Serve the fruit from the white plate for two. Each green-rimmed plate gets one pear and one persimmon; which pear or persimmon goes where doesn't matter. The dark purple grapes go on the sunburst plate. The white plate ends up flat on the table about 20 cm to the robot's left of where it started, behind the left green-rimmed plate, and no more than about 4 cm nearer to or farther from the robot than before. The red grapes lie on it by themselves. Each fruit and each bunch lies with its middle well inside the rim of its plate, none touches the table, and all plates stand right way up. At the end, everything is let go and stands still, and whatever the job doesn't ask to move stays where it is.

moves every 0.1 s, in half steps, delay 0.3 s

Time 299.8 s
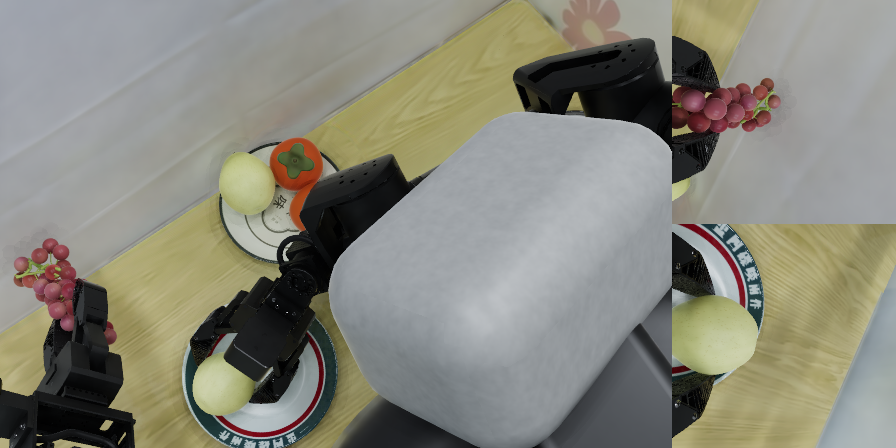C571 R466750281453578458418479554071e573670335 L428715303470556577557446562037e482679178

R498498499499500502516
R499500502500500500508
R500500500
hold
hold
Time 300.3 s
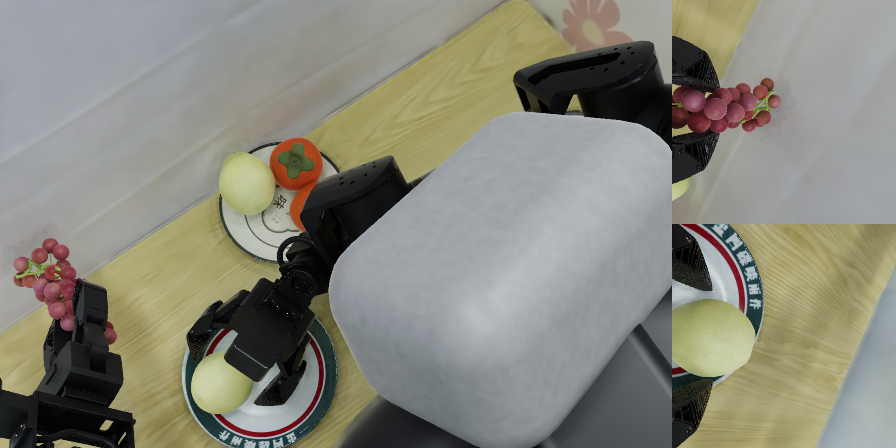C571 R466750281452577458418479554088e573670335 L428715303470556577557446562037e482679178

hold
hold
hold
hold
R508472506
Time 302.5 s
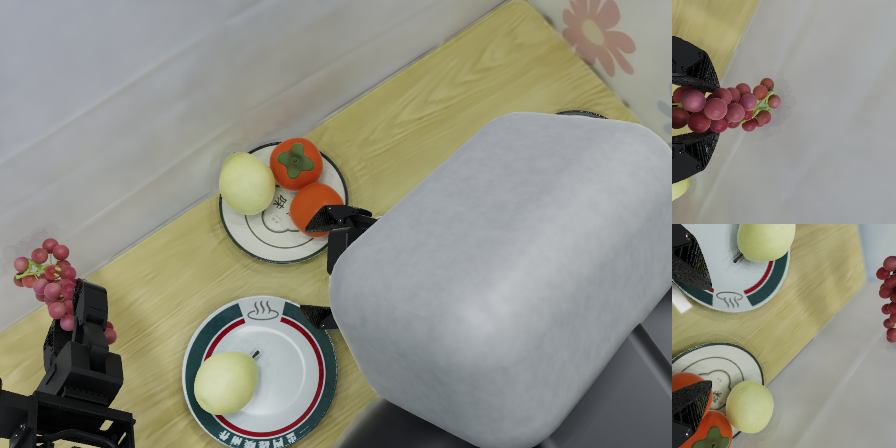C571 R492735319432570522514482597088e616681307 L428715303470556577557446562037e482679178

R545520551493544501500
R533516536496530500500
R516508517497514501500
R507506504
hold
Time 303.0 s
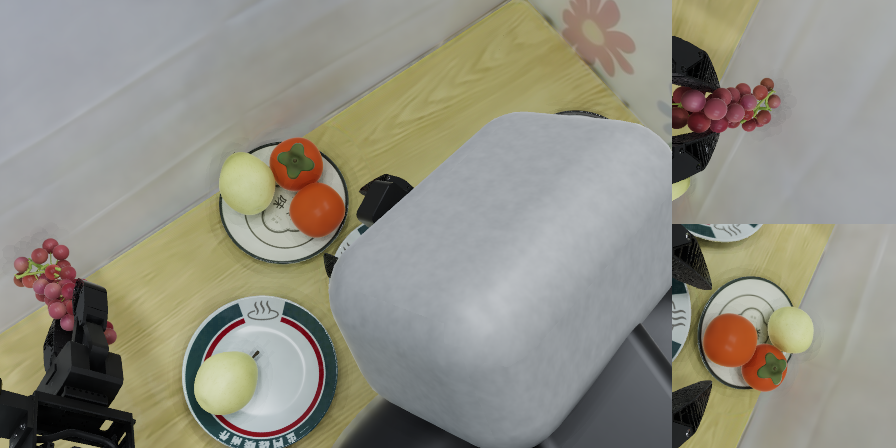C571 R503739334443569544551487585088e619684291 L428715303470556577557446562037e482679178

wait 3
R485520510
R471538521
R459552530
R453556534
R464544526
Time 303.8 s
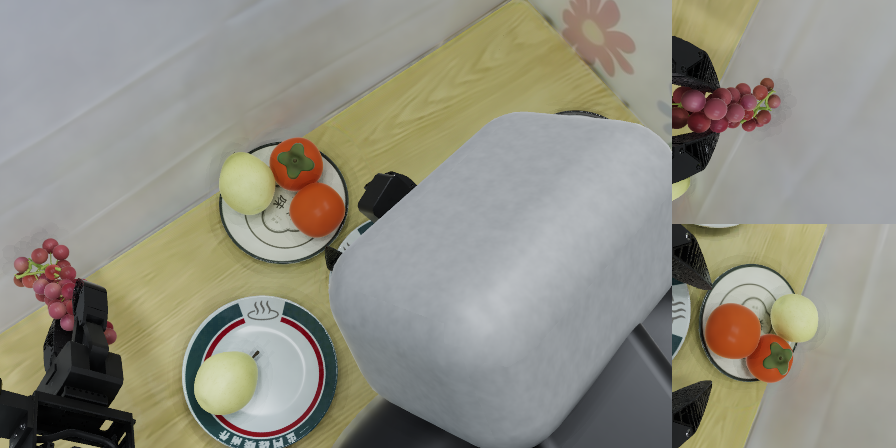C571 R501743337444570545553488584088e617685289 L428715303470556577557446562037e482679178

R475528516
R487512507501500498460
R494504503501500498460
R496498503502500501460
R499500502502500501460
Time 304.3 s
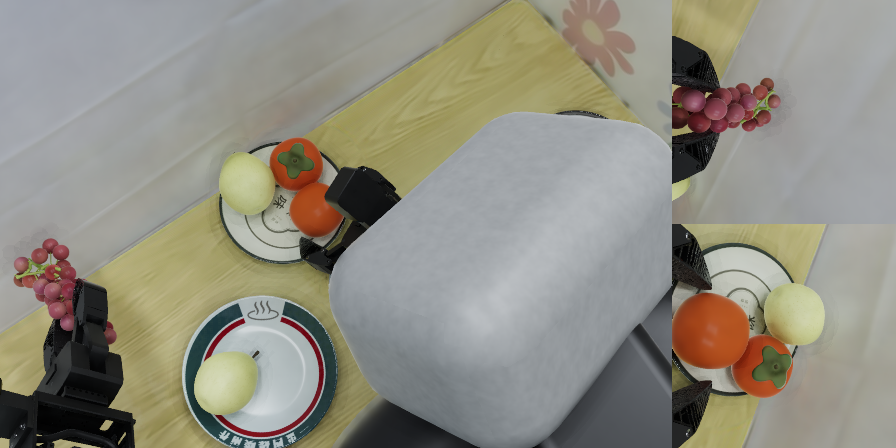C571 R494752342444570545553488584083e609688292 L428715303470556577557446562037e482679178

R500500500500500500460
R501502498501498498460
hold
hold
hold
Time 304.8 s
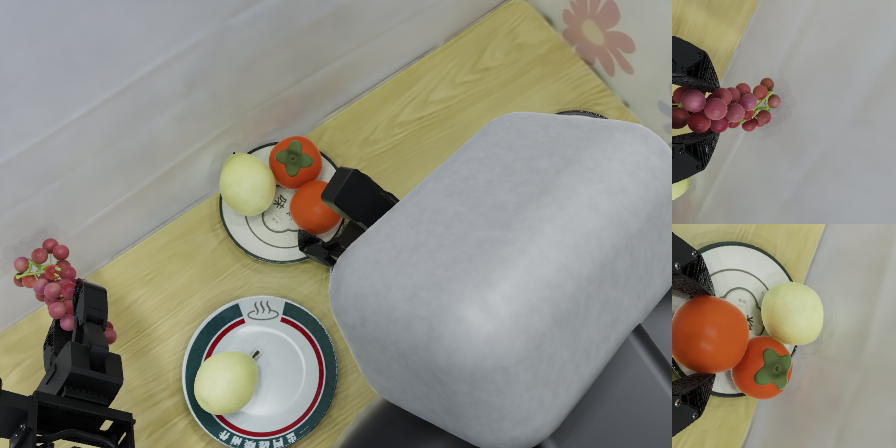C571 R494752342444570545553488584070e608688293 L428715303470556577557446562037e482679178

hold
hold
hold
hold
hold
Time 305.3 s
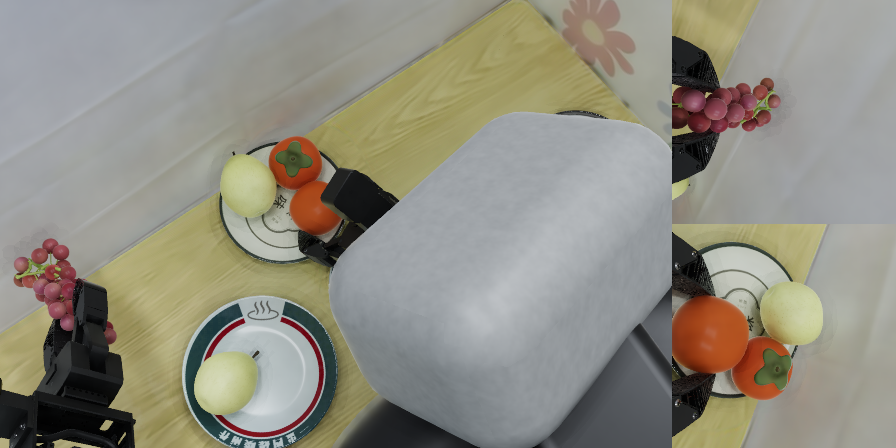C571 R494752342444570545552487584070e608688293 L428715303470556577557446562036e482679178

hold
hold
R500470500
R500440500
R494414490501496503490
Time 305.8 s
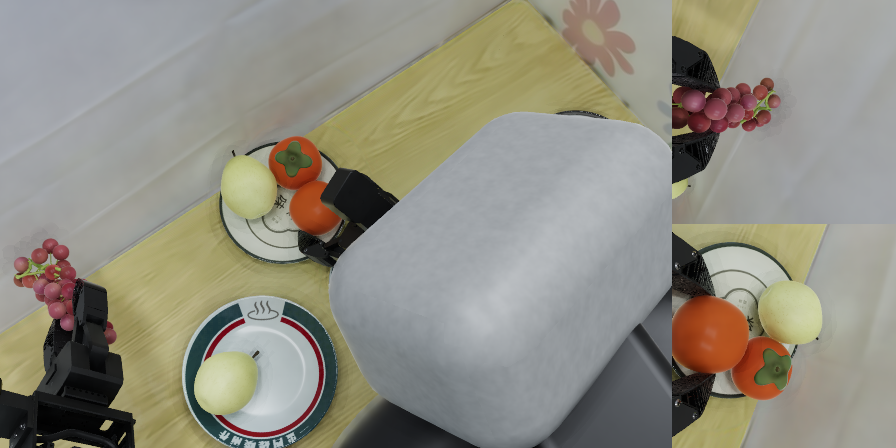C571 R493752342444570545552487584070e609688293 L428715303470556577557446562036e482679178

R493410476501490503490
R489440444501468503490
R486472424501452503490
R489498406501446498490e538468556
R485500401500446500490e524472553
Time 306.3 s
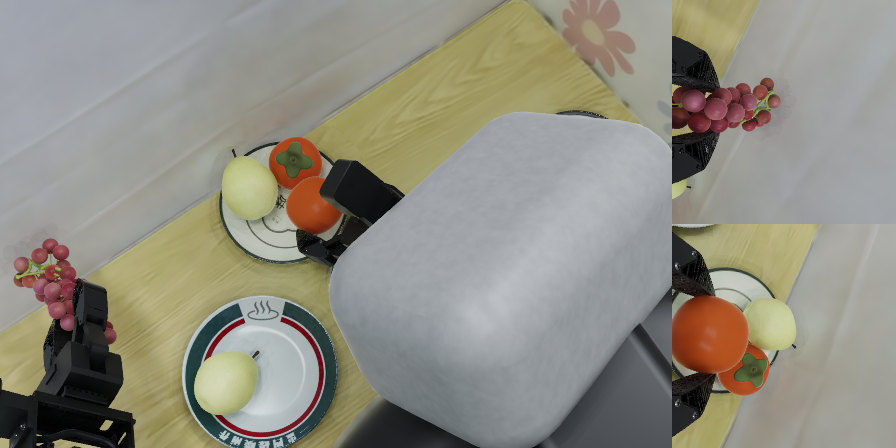C571 R492736335439569538543488590070e610686297 L428715303470556577557446562036e482679178

R485502397500444500490
R490502400501444498490
R487500400503446499490
R486500399502446501490
R488512408500446500490
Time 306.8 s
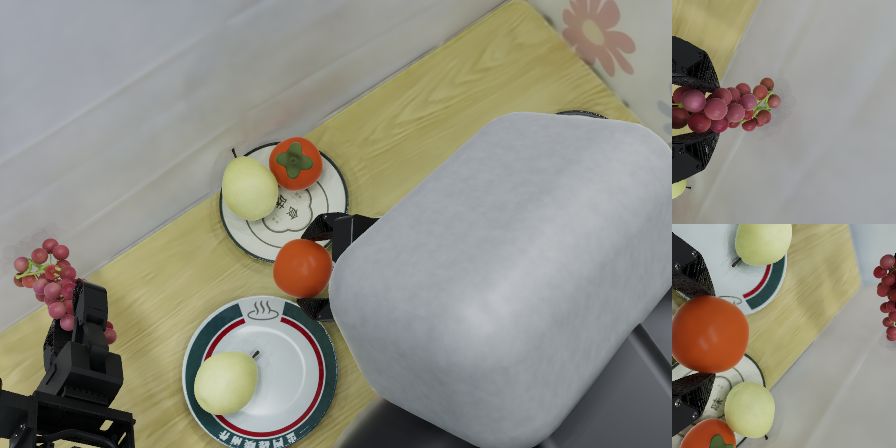C571 R489736310429570504495488599070e615679311 L428715303470556577557446562036e482679178

R491522418501446498490
R495554450503468499490
R494578474502490501490
R505576487e495520470
R505550491e498516474
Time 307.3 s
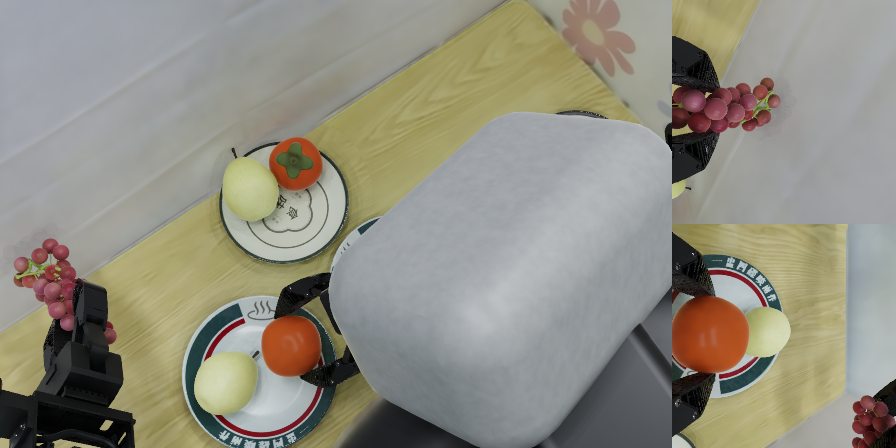C571 R485740289432569475454486588070e611676321 L428715303470556577557446562036e482679178

R502522496
R499508502
R497500501500502500516
R497498501500502500516
R497498501500500500514
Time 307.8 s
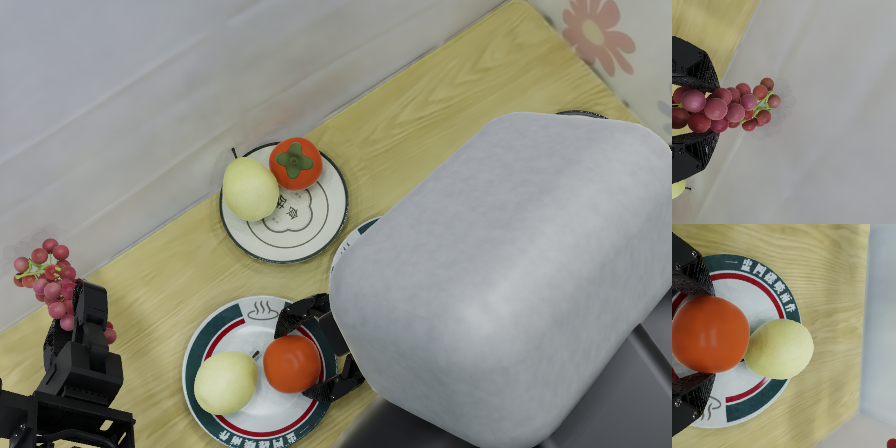C571 R486751287433569474453487587070e609679318 L428715303470556577557446562036e482679178

R497498501500500500507
hold
hold
hold
hold
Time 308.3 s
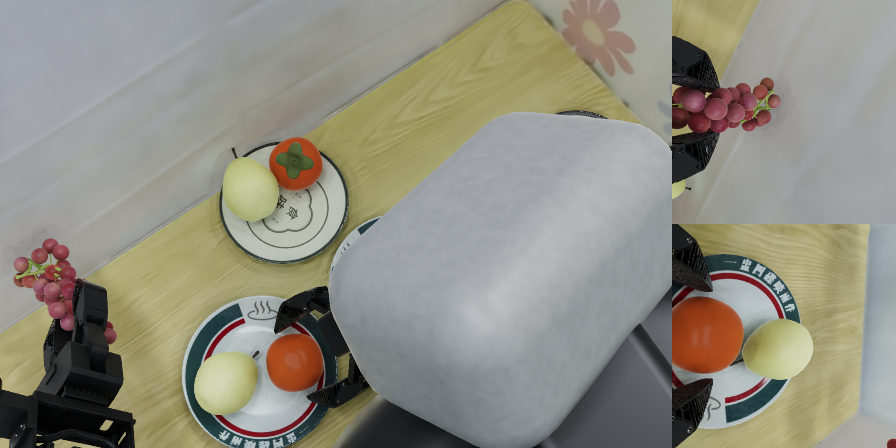C571 R486751287433570474453487587085e610678319 L428715303470556577557446562036e482679178

hold
R511472506
R524446510
R528432540501502498500
R530432568503506495500
R517450600507510495500
R508468608508510493500
R509486616509512491500
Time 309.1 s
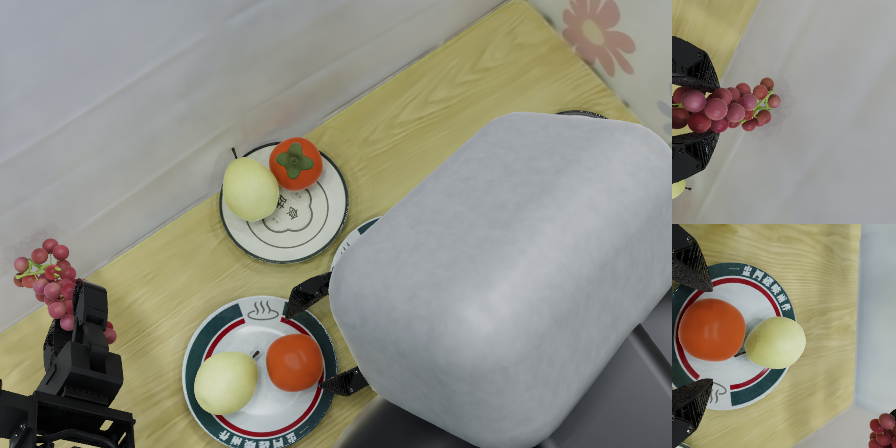C571 R491740294434572476455488588085e613674322 L428715303470556577557446562036e482679178

R508486617509512491500e498488517
R510496617507512490505e494490515
R505498618508512493505
R508504617506510492500
R509506618506508492500
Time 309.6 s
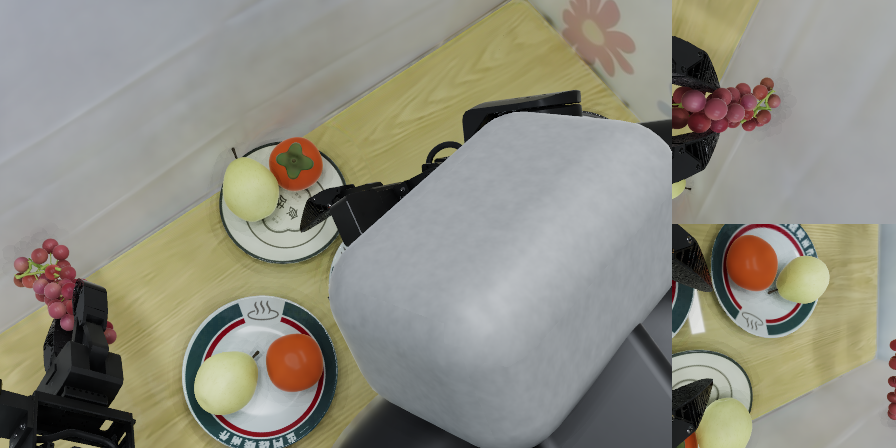C571 R494735322438577487462485591086e615668328 L428715303470556577557446562036e482679178

R510510614506510492500
R510512609506510492500
R505510580506506494500
R504506556505504496500e486502504
R502504522e495506497
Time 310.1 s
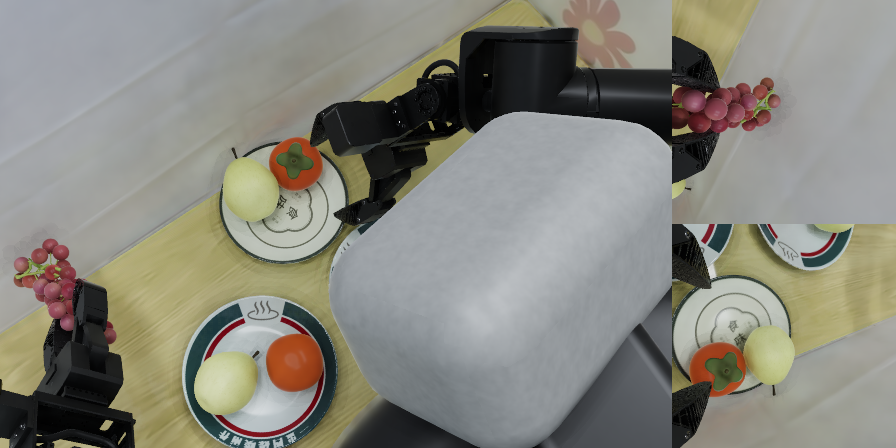C571 R496737349443582496469482593090e612665333 L428715303470556577557446562036e482679178

R500504504
R501504498
R501504498
R504502497
R502502496
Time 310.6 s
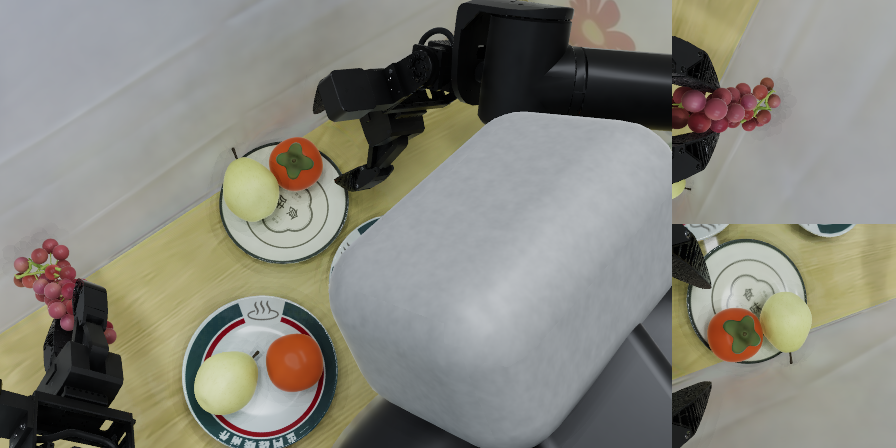C571 R496737357444583499470481593090e610665334 L428715303470556577557446562036e482679178

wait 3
R486524501
R470544502
R458562498
R452566501
R465554502
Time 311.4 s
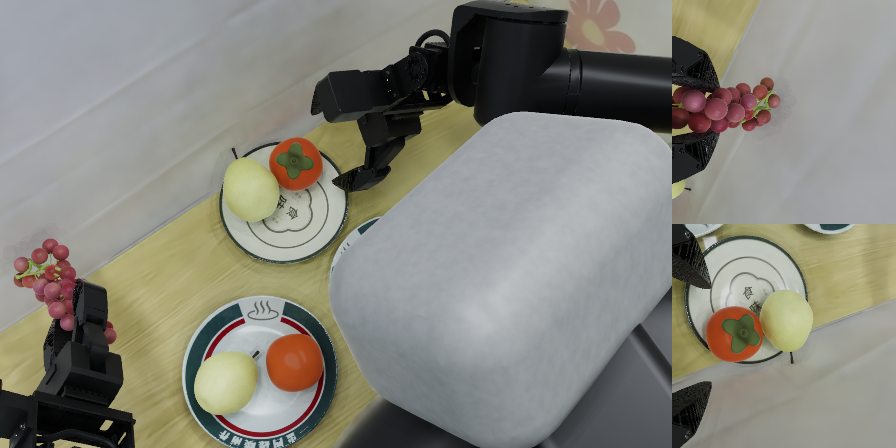C571 R493742357444583499470481593090e607667334 L428715303470556577557446562036e482679178

R477534501
R488514505500500500460
R493504501499500502460
R497500501500500500460
R498500499500500500460
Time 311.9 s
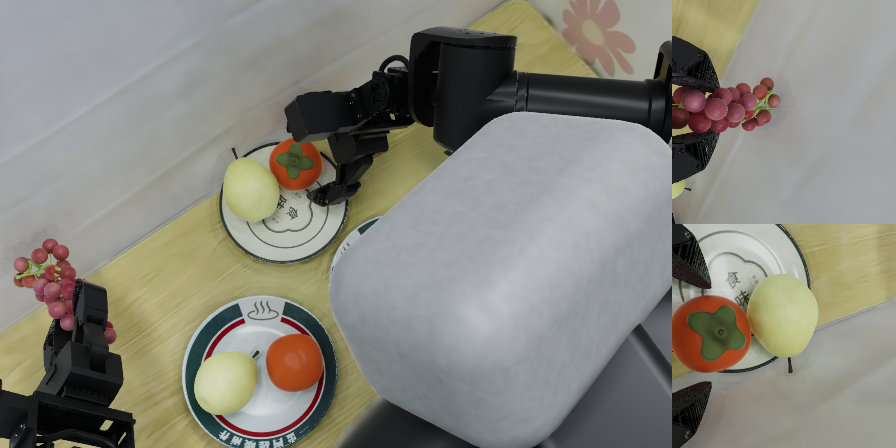C571 R486753357444583499470481594085e598672332 L428715303470556577557446562036e482679178

R498498499500500500460
R498498499500500500460
hold
R497468501
R498440499
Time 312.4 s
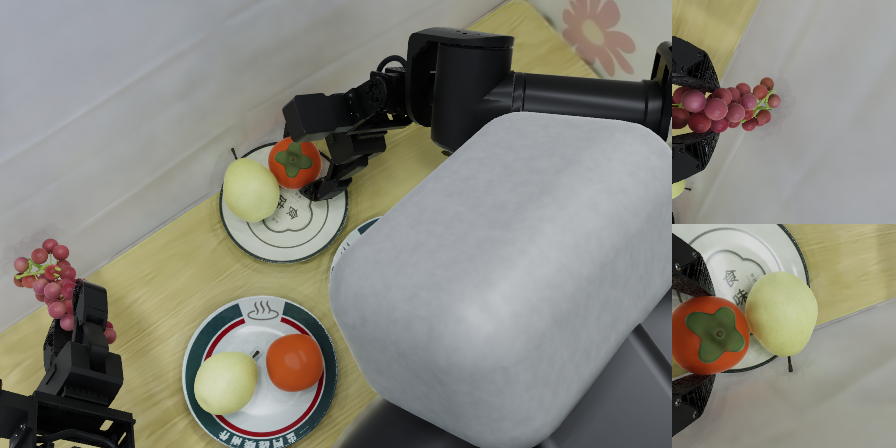C571 R486753357444583499470482594070e599671333 L428715303470556577557446562036e482679178

R505412487
R517404473
R535436439
R548474414
R563504395e565516451
R562504397e564514448
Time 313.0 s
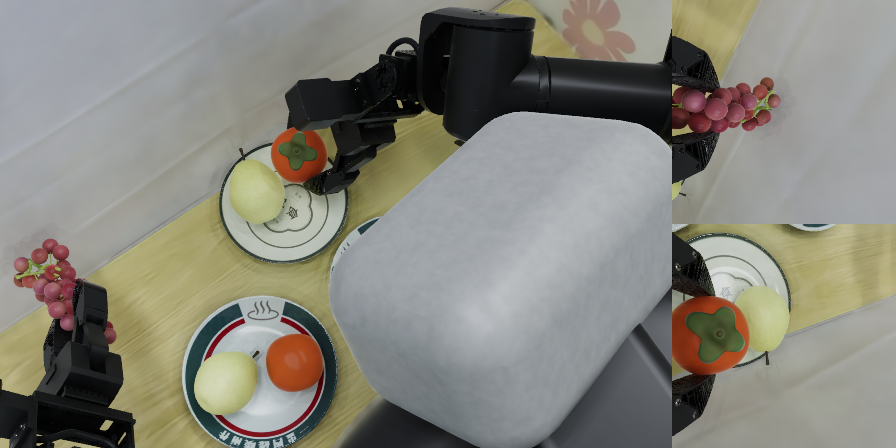C571 R489735352444583500470480593070e605669333 L428715303470556577557446562036e482679178

R561504399
R563504400
R560512400
R560524405
R540558433
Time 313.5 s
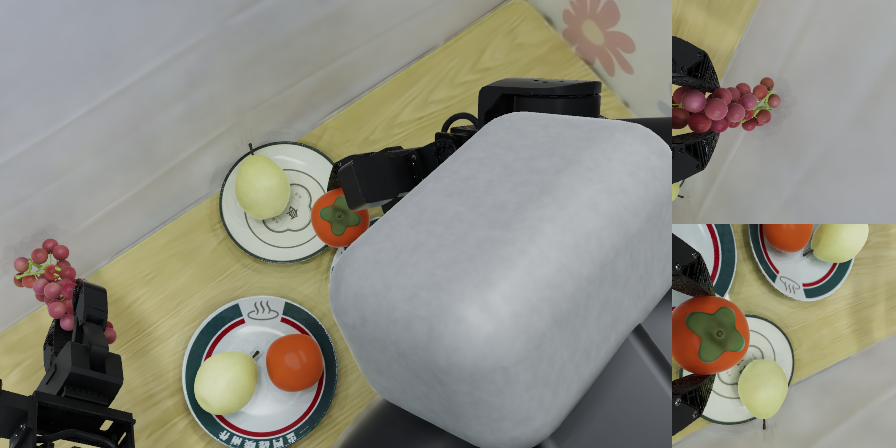C571 R504736327444583499470481594070e619670323 L428715303470556577557446562036e482679178

R523586460
R515576490
R510550494e501512480
R501520498e501510485
R502510496
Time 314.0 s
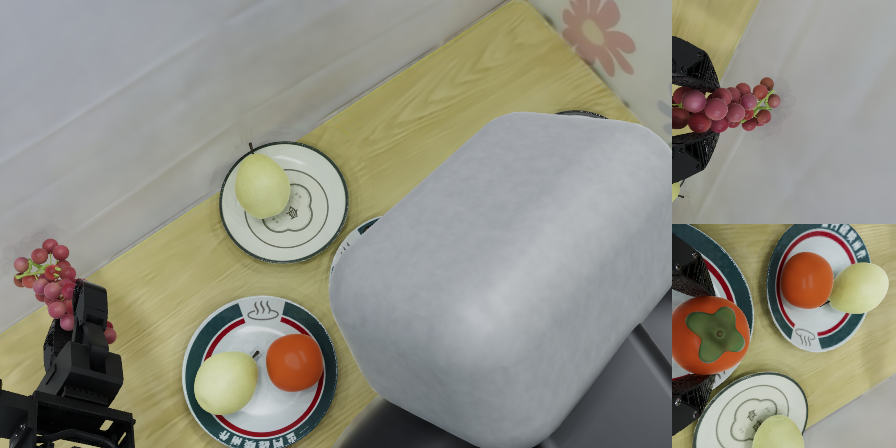C571 R512749313444583498470482594070e627670316 L428715303470556577557446562036e482679178

R499500502500500500517
R501500503500500500517
R500498504502500501515
R500500504502500501507
hold
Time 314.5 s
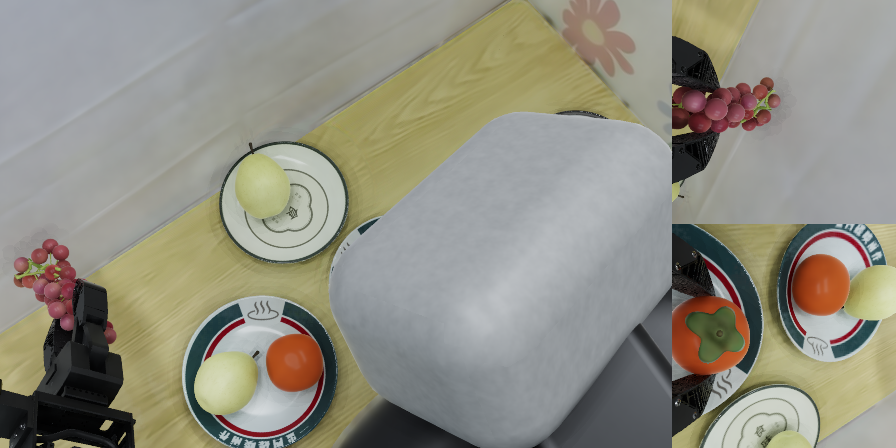C571 R512752313444583498470482594078e627671314 L428715303470556577557446562036e482679178

hold
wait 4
R511468501
R519438503
R502426517489514503500
R486434531478526507500
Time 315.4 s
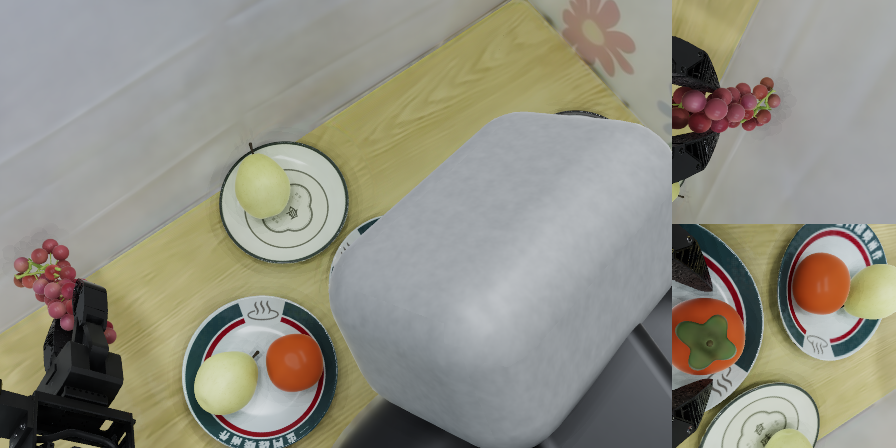C571 R514750313444583499470481593085e627671313 L428715303470556577557446562036e482679178

R464450551472536510500
R456466558467542512500
R453480559465546511506
R454486557463546510506
R445492561462544512505
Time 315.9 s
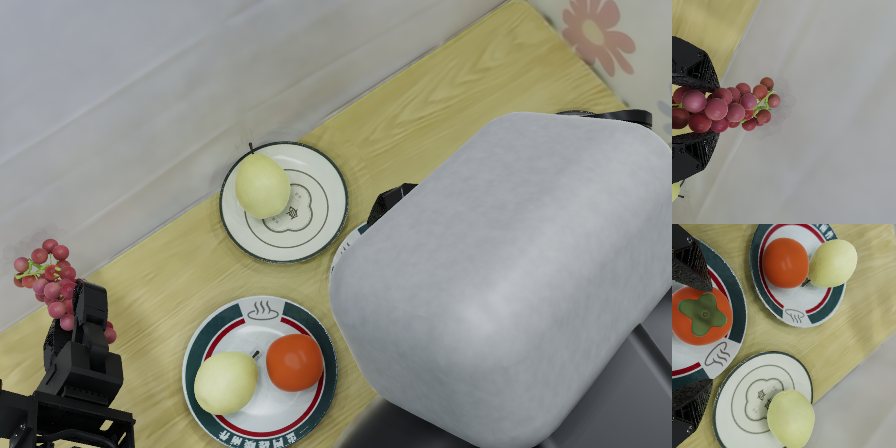C571 R509737321440580496493500600085e625674310 L428715303470556577557446562036e482679178

R439496572465546511500
R432500581465546511500e385550473
R426500583465542511500
R441502568473534508500
R453500550482524508500
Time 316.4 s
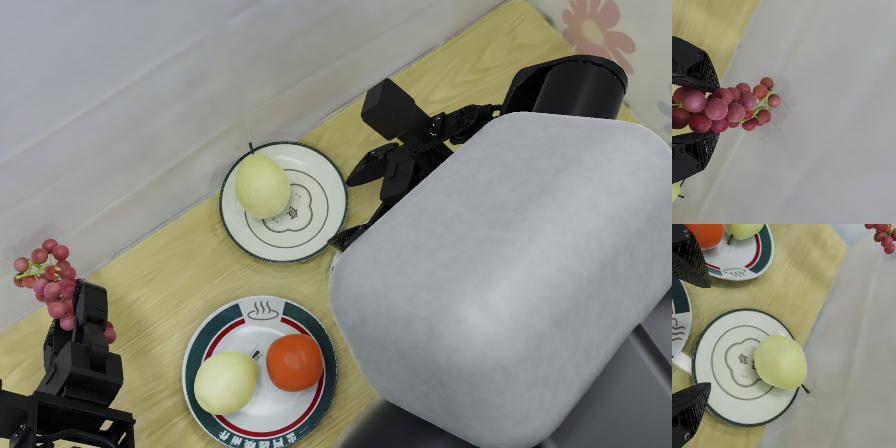C571 R496736337432573497530532590091e607687300 L428715303470556577557446562036e482679178

R477500522490512506500
R491496509e495498509
R496496500e504498509
hold
R496498495
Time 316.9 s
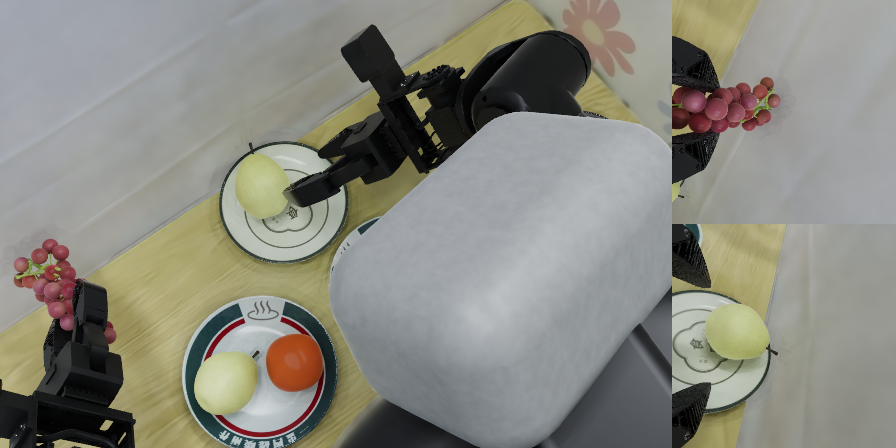C571 R487737347428569499544546577091e591691298 L428715303470556577557446562036e482679178

R496498498
R496498498
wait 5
R482518500
R462536500
R446550496
R439556495498496499500e471494530
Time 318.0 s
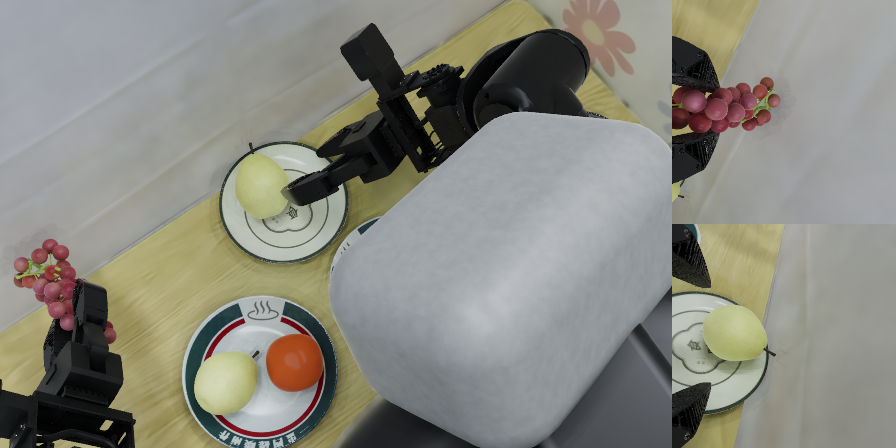C571 R486738348428569500544546577091e590691300 L428715303470556577557446562036e482679178

R454544493e481492531
R474532498
R487514500501500498460
R494504499500500500460
R499500502500500500460e509496514
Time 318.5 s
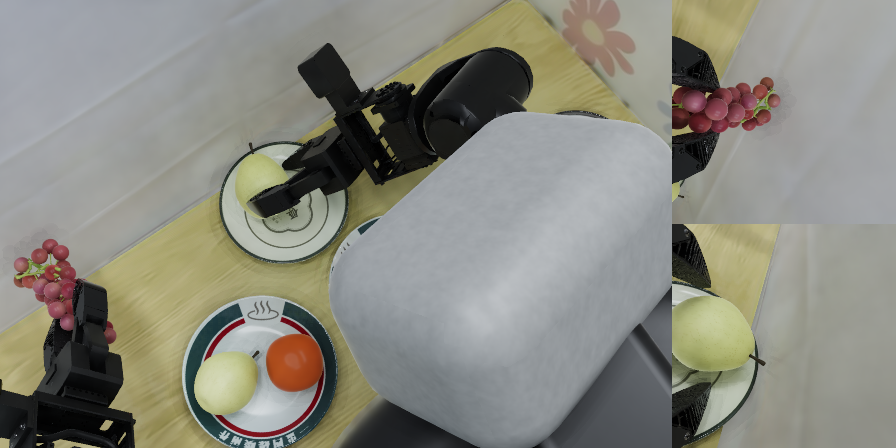C571 R474749347428569498543547577091e585690304 L428715303470556577557446562036e482679178

R501502503500500500460e510496515
R504502502501500498460
R502500501500500500460
hold
hold
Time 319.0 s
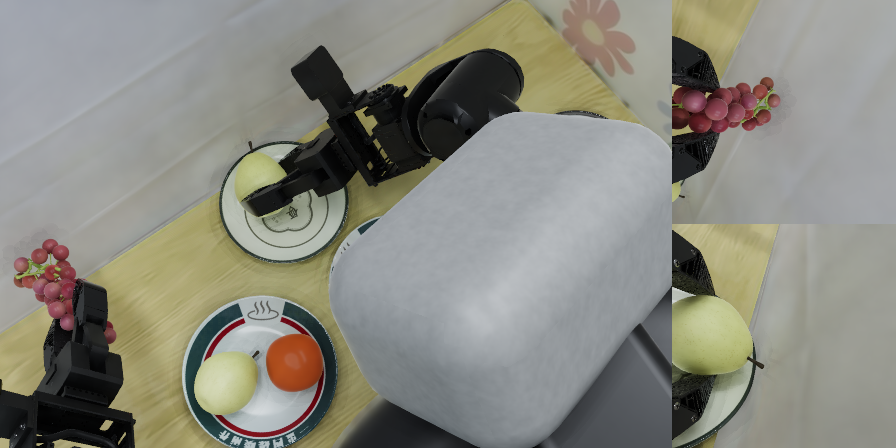C571 R473749347428570498543546578073e585689306 L428715303470556577557446562036e482679178

hold
hold
hold
hold
hold
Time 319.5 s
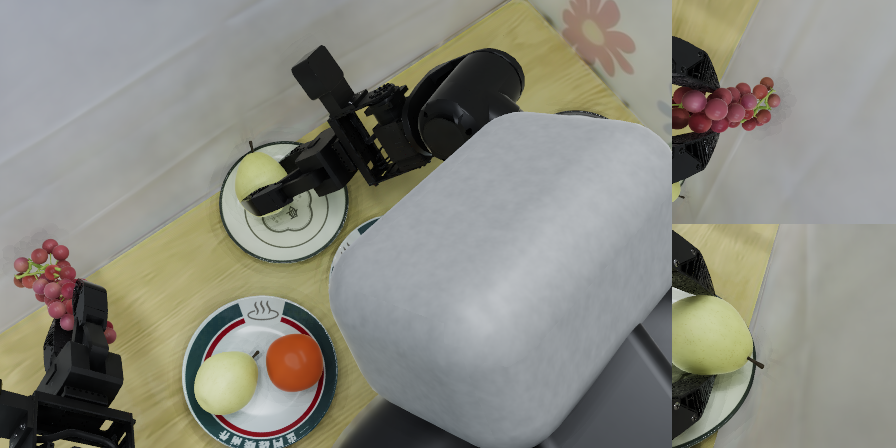C571 R473749347428569498543547577073e585689305 L428715303470556577557446562036e482679178

R500472500
R500442500
R508410498
R519396490501498503490
R551428468501492503490e549496501
R573462453503488504490e589490502
R599500442502486496490
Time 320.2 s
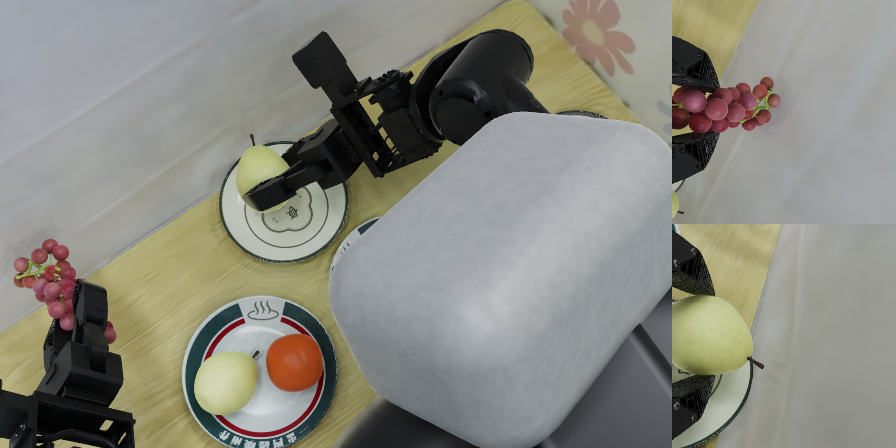C571 R476735344429570496542547578073e589689305 L428715303470556577557446562036e482679178

R594502434501484498490
R593502436500484500490
R593504436500484500490
R596504435500486500490e616446487
R597504434501486498490e615436484
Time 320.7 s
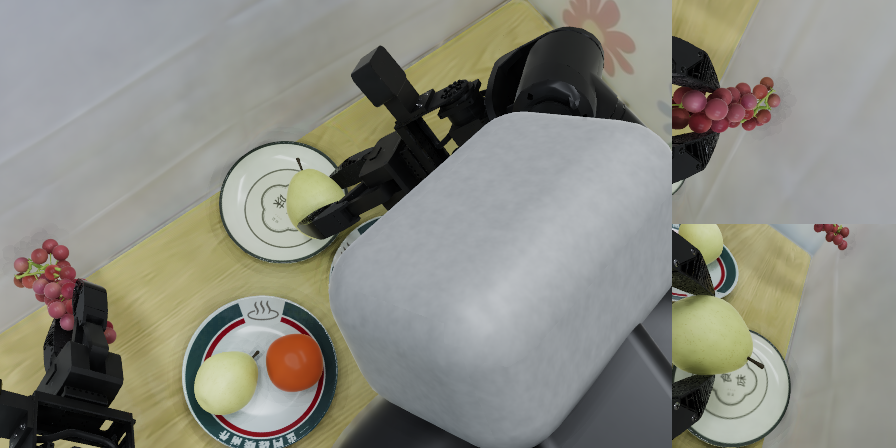C571 R497730330429569488531547583073e609684303 L428715303470556577557446562036e482679178

R598506430499484497490
R595504433499484497490
R592526438499484497490
R587544440499484497490
R559572457497492496490e531470471
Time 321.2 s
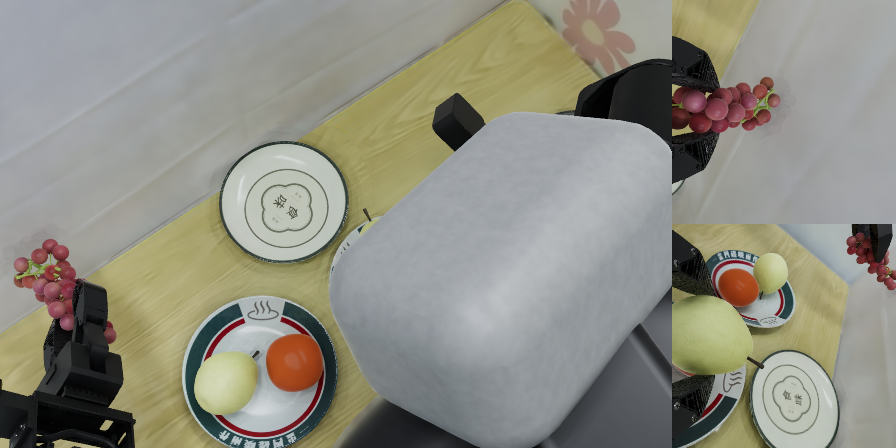C571 R520731314431569478519546586073e634671298 L428715303470556577557446562036e482679178

R531588476e501508473
R509568487
R503544490
R497516501
R498506499
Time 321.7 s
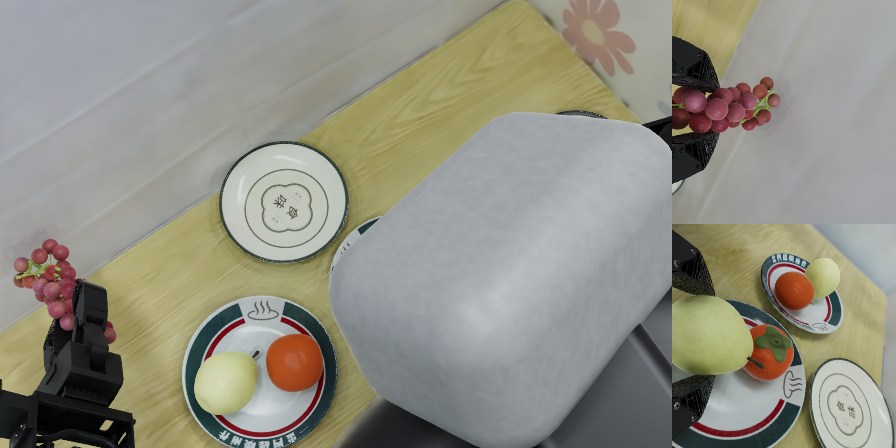C571 R532746306433570474514547587073e643663293 L428715303470556577557446562036e482679178

R498500499502498501519
R498500499502498501519
R500498500500500500517
R499498502500500500509
hold
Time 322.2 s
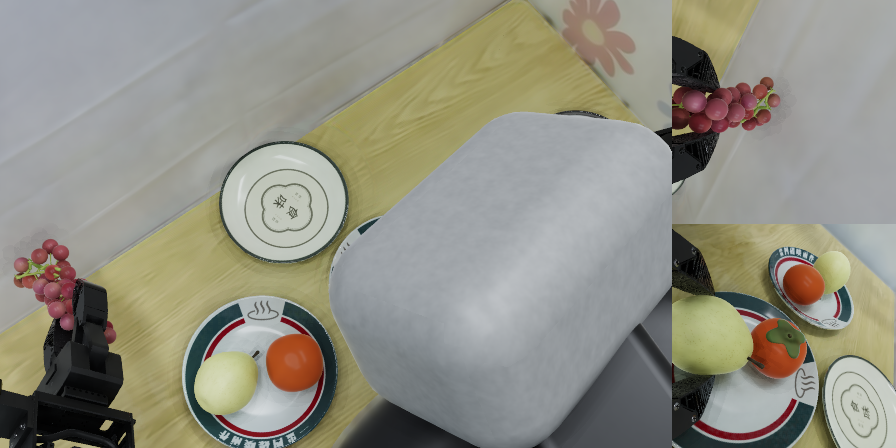C571 R531749306433570474514546588083e642664293 L428715303470556577557446562036e482679178

hold
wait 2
R511472506
R521444511
R513436539512492504491
R499440558523484508491
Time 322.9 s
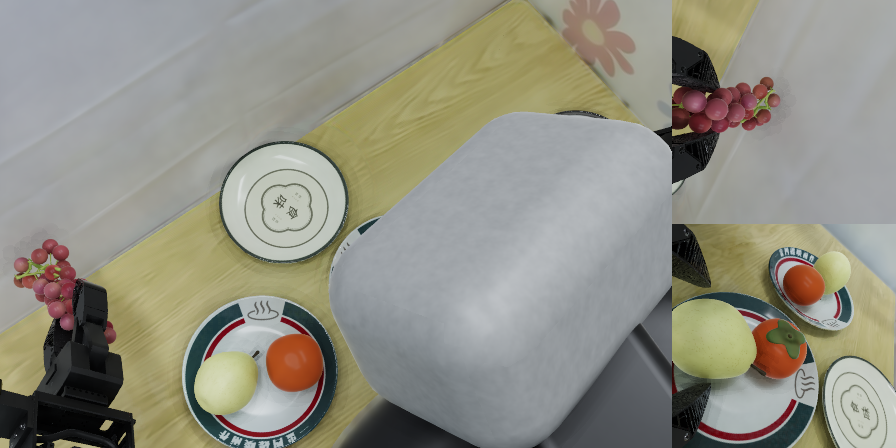C571 R532746306433569473514547587092e643663294 L428715303470556577557446562036e482679178

R470460577536474513479
R450480585543470514483
R444500584540468510478e459528555
R444508584537468506485e449536554
R439518590529472493491
